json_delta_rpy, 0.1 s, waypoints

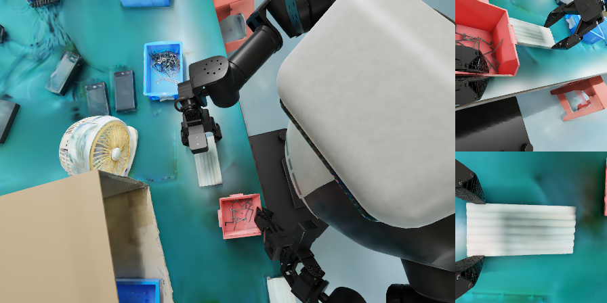R 268 -188 7, 0 26 -97, 100 -5 -1, 73. L 143 72 50, 18 -73 -66, -92 11 -38, 3. Camera 237 34 872, -5 -20 -98, -97 23 0

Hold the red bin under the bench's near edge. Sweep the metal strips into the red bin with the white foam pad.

{"right": {"position": {"x": -0.2, "y": 0.5, "z": 0.1}, "rotation": {"roll": 0.0, "pitch": 0.0, "yaw": 0.1}, "grip": 0.54}, "left": {"position": {"x": 5.7, "y": -0.2, "z": -10.8}, "rotation": {"roll": 0.1, "pitch": -0.3, "yaw": -0.4}, "grip": 0.00}}
